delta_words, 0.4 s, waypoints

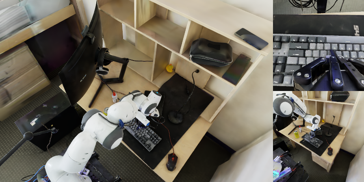R 10 1317 536, -36 86 -37, -71 0 70, 0. Camera 1368, 0 83 55, 100 0 0

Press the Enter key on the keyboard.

R right 25 up 20 near 34 tipaway 0 open 1
